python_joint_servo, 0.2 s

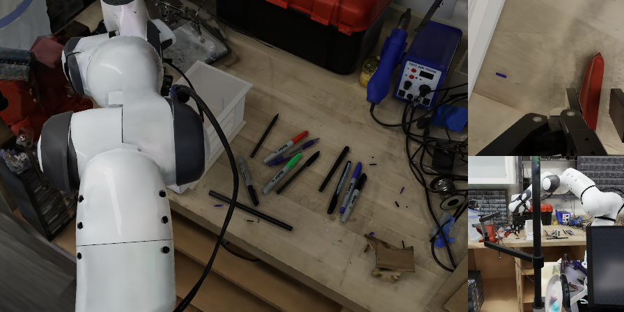R joints 37 58 4 -67 -8 135 18, 618 502 32, 14 5 -99, -43 90 -1, 28. Camera -100 -195 1072, 52 33 -79, 54 -84 0
arm.servo_j([0.651, 1.018, 0.063, -1.174, -0.143, 2.352, 0.319])
arm.gripper.move(0.028)

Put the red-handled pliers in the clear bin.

arm.servo_j([0.649, 1.044, 0.062, -1.163, -0.146, 2.394, 0.315])
